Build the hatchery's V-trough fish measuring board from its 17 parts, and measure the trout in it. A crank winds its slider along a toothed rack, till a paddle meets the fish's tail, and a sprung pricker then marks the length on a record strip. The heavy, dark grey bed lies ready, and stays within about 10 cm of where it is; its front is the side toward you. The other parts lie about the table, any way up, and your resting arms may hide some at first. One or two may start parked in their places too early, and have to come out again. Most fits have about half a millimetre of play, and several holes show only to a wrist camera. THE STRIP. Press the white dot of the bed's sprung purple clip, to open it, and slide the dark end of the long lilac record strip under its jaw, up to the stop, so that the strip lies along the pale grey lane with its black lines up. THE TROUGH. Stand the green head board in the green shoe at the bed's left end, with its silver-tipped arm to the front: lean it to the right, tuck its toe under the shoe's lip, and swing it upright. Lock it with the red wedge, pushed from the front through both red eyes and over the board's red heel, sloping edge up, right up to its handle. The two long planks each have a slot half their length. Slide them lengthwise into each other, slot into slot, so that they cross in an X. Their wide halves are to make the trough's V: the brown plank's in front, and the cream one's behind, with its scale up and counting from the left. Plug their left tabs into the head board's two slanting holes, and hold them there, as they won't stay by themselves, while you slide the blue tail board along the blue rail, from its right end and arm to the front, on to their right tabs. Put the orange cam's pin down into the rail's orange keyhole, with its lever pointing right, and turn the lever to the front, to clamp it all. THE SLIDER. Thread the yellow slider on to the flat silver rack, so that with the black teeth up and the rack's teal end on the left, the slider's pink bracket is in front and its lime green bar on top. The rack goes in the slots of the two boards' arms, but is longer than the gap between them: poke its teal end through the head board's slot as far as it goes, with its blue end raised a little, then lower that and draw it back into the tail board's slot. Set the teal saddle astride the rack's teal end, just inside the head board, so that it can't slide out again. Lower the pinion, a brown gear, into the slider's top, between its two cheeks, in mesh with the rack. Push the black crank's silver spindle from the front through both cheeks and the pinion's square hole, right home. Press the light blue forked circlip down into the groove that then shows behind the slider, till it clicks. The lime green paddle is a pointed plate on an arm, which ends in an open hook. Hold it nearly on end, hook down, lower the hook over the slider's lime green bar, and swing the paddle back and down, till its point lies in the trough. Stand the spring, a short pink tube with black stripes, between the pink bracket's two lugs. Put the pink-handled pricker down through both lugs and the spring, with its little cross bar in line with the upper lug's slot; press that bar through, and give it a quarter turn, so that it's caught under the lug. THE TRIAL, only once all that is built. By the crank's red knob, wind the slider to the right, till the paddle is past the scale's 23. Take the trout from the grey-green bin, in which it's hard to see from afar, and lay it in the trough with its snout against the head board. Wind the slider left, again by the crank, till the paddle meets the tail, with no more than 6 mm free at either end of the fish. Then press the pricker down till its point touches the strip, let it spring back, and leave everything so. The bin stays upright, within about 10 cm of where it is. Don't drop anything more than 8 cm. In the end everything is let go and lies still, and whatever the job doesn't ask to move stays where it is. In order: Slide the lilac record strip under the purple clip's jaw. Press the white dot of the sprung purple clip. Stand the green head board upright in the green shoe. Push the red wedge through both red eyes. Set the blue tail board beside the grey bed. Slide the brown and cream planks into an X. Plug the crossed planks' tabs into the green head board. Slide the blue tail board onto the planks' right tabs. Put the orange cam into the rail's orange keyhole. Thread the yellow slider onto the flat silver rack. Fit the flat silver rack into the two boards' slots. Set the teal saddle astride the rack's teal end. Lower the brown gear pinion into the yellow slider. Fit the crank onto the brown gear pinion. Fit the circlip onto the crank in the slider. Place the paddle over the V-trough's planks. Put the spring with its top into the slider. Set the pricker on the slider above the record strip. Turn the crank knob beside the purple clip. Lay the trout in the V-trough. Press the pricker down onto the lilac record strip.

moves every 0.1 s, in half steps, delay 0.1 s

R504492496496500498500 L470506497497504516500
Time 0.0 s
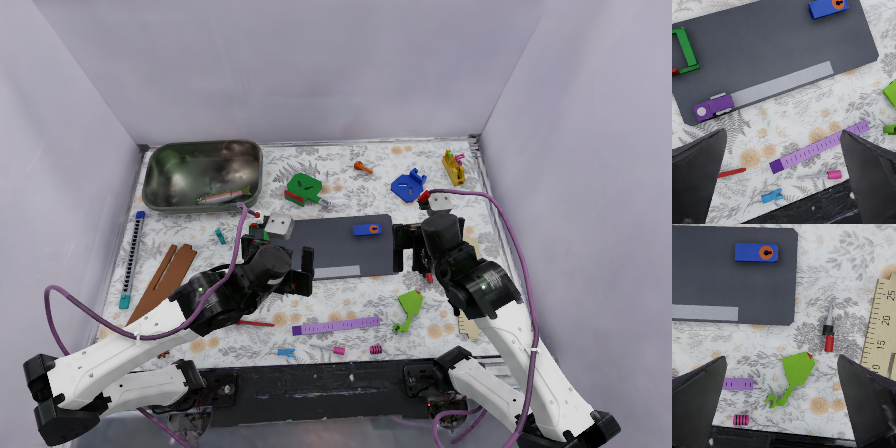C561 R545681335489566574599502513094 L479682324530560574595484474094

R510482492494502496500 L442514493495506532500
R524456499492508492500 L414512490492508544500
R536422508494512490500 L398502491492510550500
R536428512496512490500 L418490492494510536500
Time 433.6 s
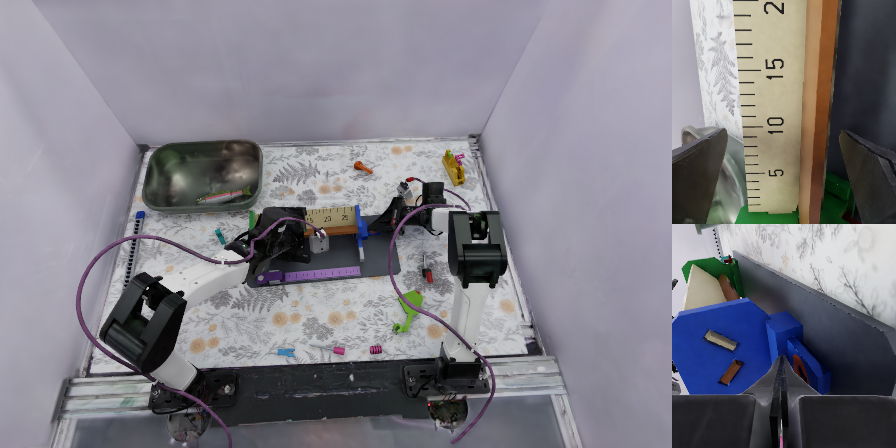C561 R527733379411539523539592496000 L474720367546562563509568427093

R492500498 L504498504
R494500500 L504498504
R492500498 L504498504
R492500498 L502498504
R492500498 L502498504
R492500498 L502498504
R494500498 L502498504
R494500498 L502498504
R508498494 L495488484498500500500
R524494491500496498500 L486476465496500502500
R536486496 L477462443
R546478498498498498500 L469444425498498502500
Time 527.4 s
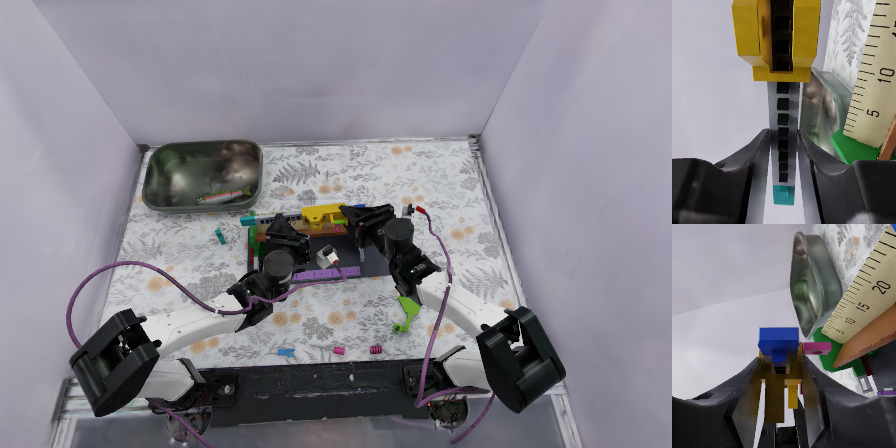C561 R508690364453525585505596474033 L472692356520518596505598481022

R495508524494514498490 L485508513500480506490
R499508524494514498490 L479510513500480506490
R499508524494514498490 L475510511500480506490
R499508522496512496490 L475508511500480506490
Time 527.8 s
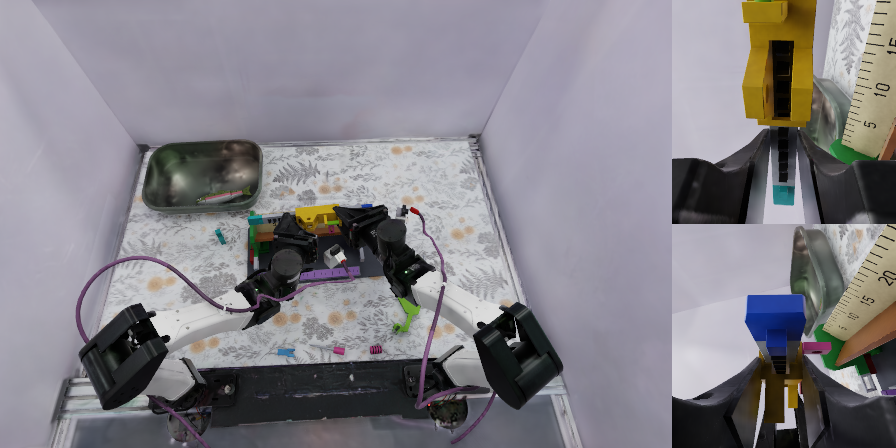C561 R505690364453526584505596474033 L476692357521518596505598481022

R497508522496512496490 L477508513500480506490
R499508522496512496490 L477508513500480506490
R499506522496512498490 L475508511500482506490
R499506520496510498490 L476506509500482506490
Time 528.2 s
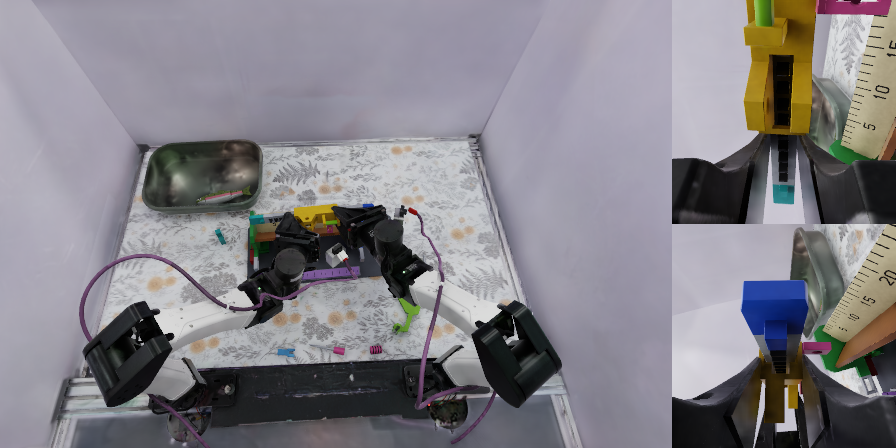C561 R504690364454526585505596474033 L476692358519518596505598481022

R499506518496508498490 L476506509500484506490
R499506518496508498490 L476506509500484506490
R499506518494508498490 L478506509500484506490
R501506516494508498490 L478506507500486504490
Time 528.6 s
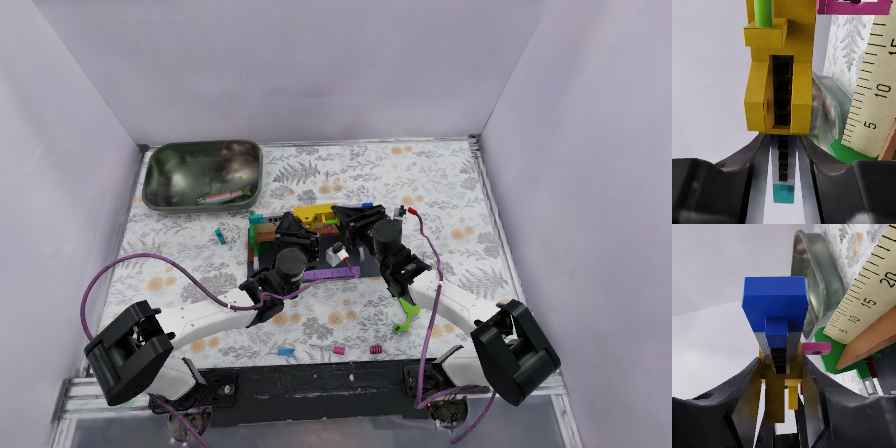C561 R504690365455526586505596474033 L476692358517518597505598481022

R503506512496506498490 L482506505500490504490
R506506506496506500490 L484506503500492504490
R508506504 L486506501500494504490
R508504504 L490506502
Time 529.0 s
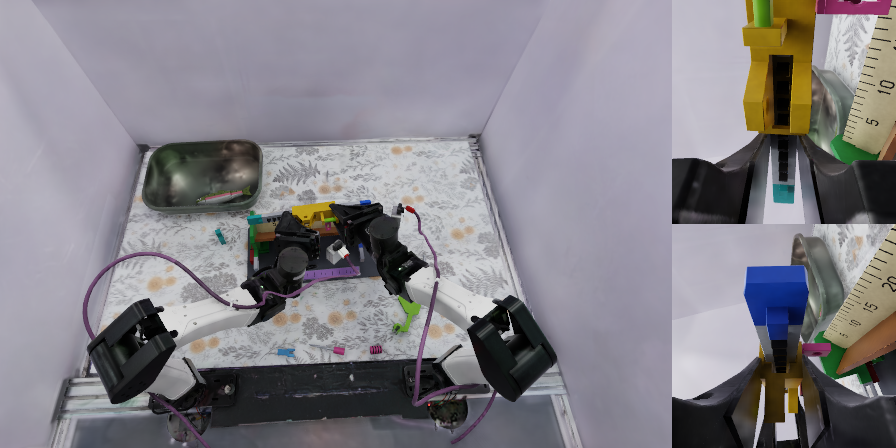C561 R503690366456527586506596473033 L475692358514518597505598481022

R508502504 L490504502
R508502502 L490504502
R508502502 L492504500
R506500502 L492502500
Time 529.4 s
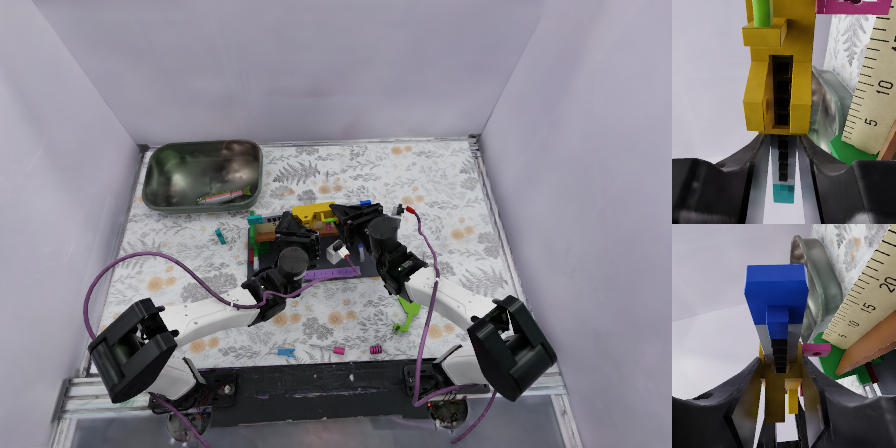C561 R503691366457527586506596472033 L475692358514518597505598481022

R506500502 L492502500
R506500502 L492502500
R506500502 L492502500
R504500502 L492502500
R504500502 L492502500
R504500502 L492502500
L492502500
L492502500
L494502500
R502500500500500500536 L494502500
R500500500500500500536 L494502500
R500500498500498500534 L494502500
R502504498502498492500 L504502498
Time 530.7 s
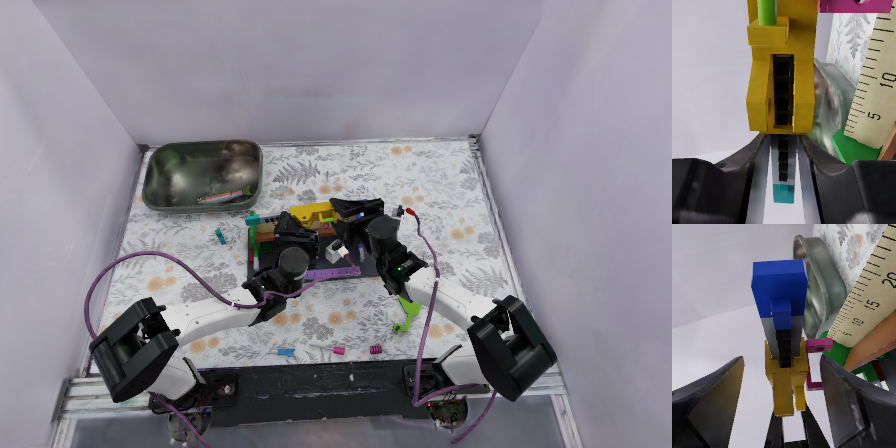C561 R503690366457527586501595470067 L473693358510518598503598482022

R502506498504496490500 L510498498498508494490
R502506498504498490500 L512498499498508494490
R502506498504498490500 L512496501498508494490
R513506483500500490500 L512494501498508494490
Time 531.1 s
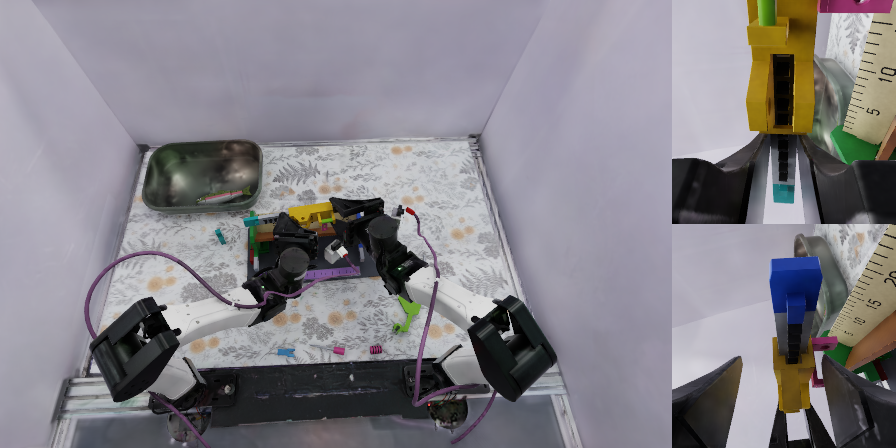C561 R503690366457527586502596471068 L473693358510518598502598481022

R519506469498500492500 L510494500500506494490
R522508465496500494500 L506492500500504494490
R522516463494500496500 L502490500
R518518467494500496500 L498494500
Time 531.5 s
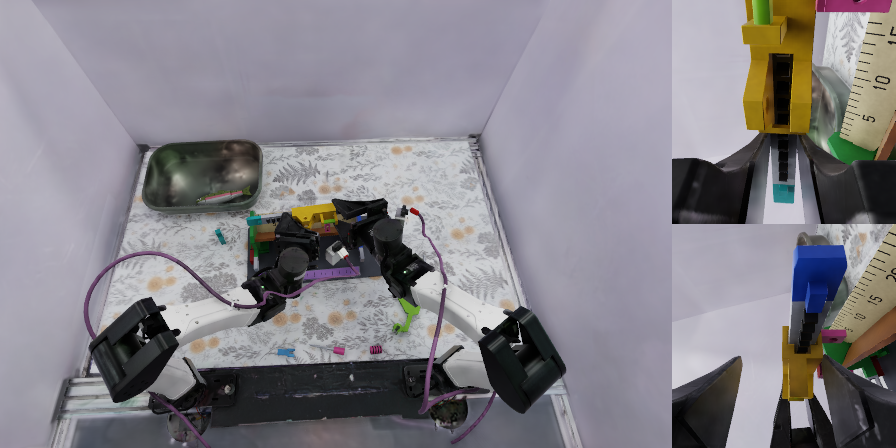C561 R505687363457526586504596473068 L474694358513519597503598480022

R515524469494500496500 L498494500
R513532471492500494500 L498492500
R511538474490500494500 L500492500
R509538474490500494500 L500492500
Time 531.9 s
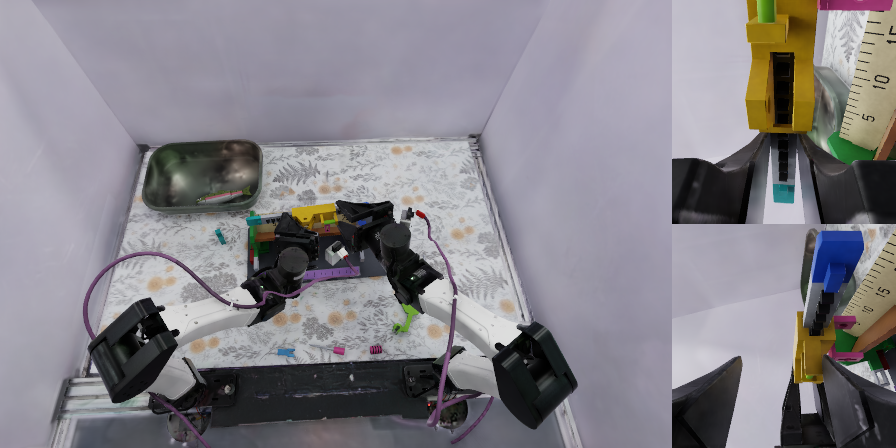C561 R507683360456523587502597475068 L474694358513520597503598480022

R509538476490502494500 L500494500
R509540474490502494500 L500496500
R509540482490502494500 L500496500
R509542488490502494500
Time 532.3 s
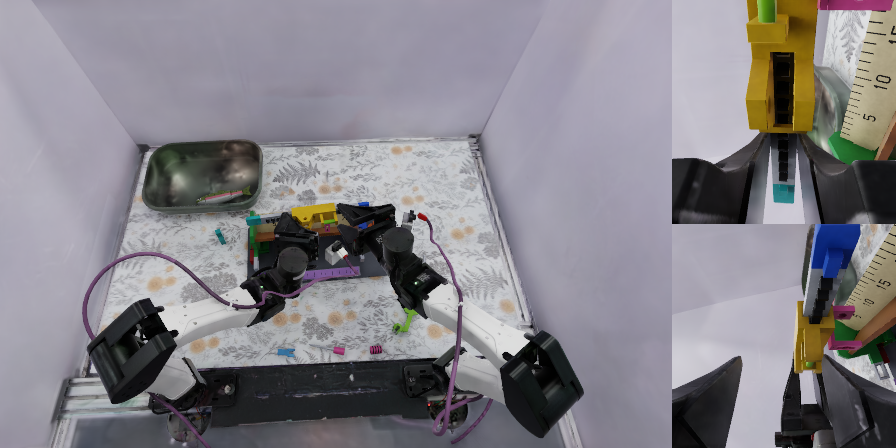C561 R508682357455522586502597476068 L474693358513519597503598480022

R508546494488504493500
R506548494488504491500
R506548494488504493500
R506546494490504494500
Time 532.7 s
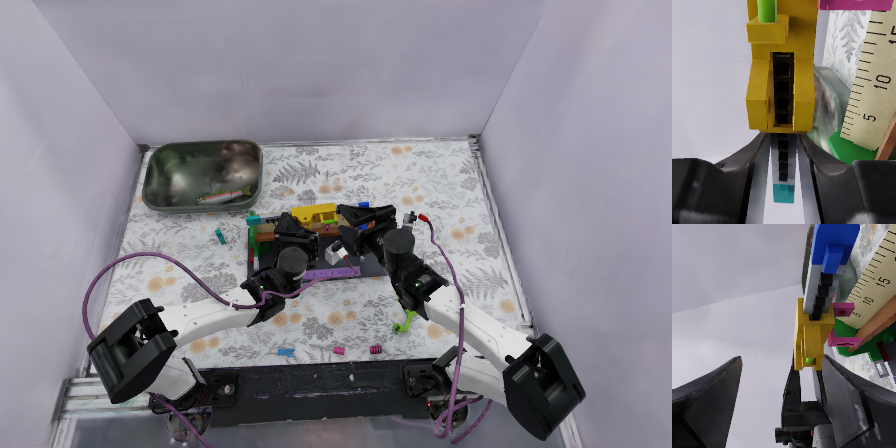C561 R508682356455523586502597476068 L474693358513519597503598480022

R506540496490502494500
R504526498494502496500
R502512500
R500506502
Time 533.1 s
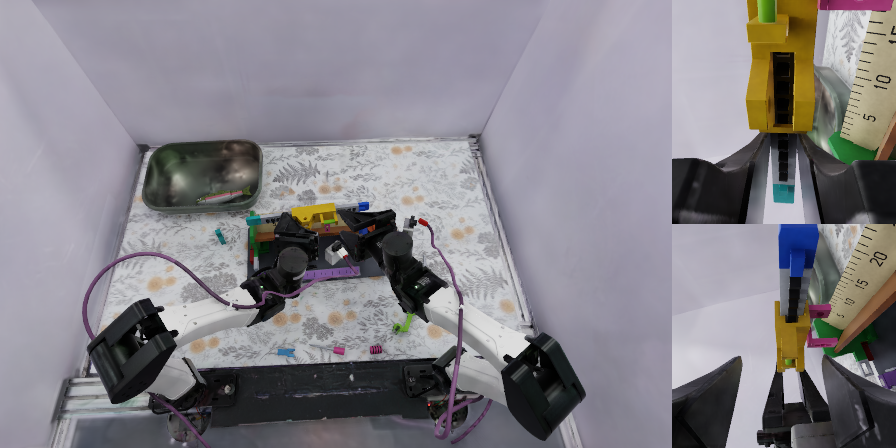C561 R509686356457527586505596472068 L474693358513519597503598480022

R500504502
hold
hold
hold
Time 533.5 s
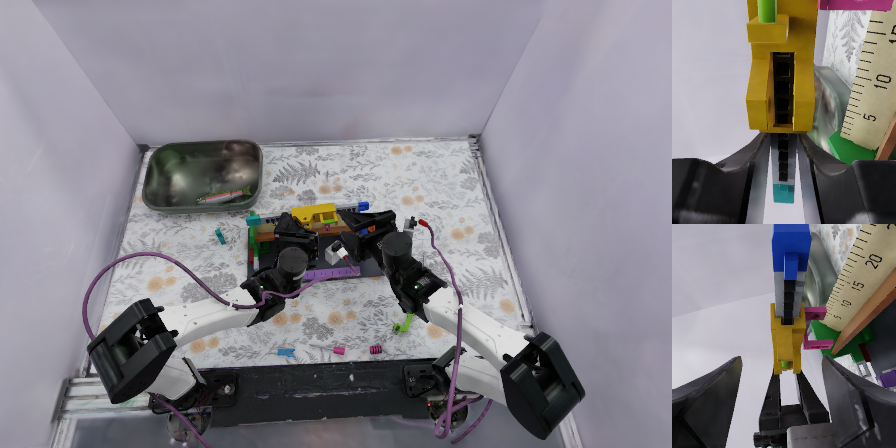C561 R509687356457528586505596472068 L474693358513519597503598480022

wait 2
R510504494496504496500
R521512489494510492500
R537518488491518482500
R547520486491524478500
R557522487491528470500
